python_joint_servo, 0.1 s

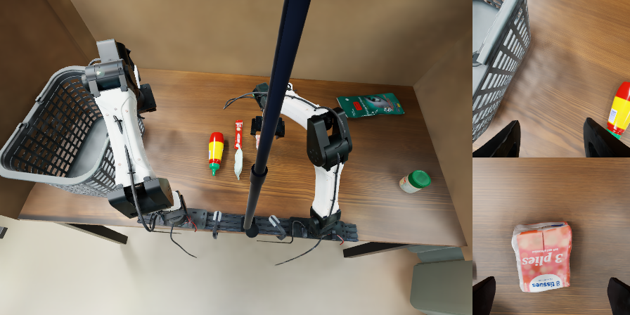R joints 30 118 91 -60 2 29, 355 -53 72, 7 0 -100, 1 -100 1, 88. L joints 22 75 98 -86 -1 -2, 245 352 327, 42 18 -89, 40 -92 0, 46. Camera -188 46 881, 47 2 -88, 8 -100 2
right.servo_j([0.526, 2.056, 1.592, -1.046, 0.044, 0.514])
right.gripper.move(0.088)
left.servo_j([0.381, 1.308, 1.706, -1.500, -0.019, -0.039])
left.gripper.move(0.046)

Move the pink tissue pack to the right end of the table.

right.servo_j([0.527, 2.058, 1.587, -1.043, 0.042, 0.519])
